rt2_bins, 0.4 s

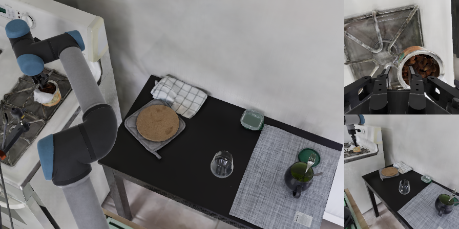R 361 682 269, -1 -1 -100, -18 -98 1, 30. Camera -324 -236 1615, 49 25 -84, 45 -89 0

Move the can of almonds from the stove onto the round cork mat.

0 128 128 124 128 128 128 165
